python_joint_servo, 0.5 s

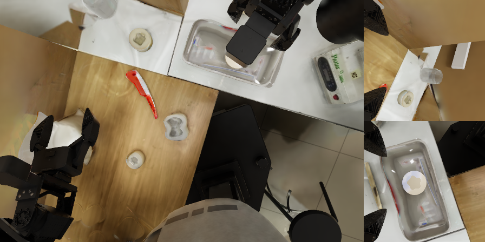R joints -39 -61 48 -117 20 12 92, 380 -250 137, -5 7 -100, 82 57 0, 92. L joints 24 23 19 -158 62 73 32, 367 221 197, 79 -13 -60, -17 -99 -1, 92. Camera 281 -103 700, -6 15 -99, -35 -93 -12
right.servo_j([-0.681, -1.057, 0.833, -2.042, 0.355, 0.203, 1.602])
right.gripper.move(0.092)
left.servo_j([0.425, 0.410, 0.329, -2.762, 1.086, 1.282, 0.556])
left.gripper.move(0.092)

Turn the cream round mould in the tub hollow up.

right.servo_j([-0.746, -1.039, 0.923, -2.039, 0.393, 0.116, 1.589])
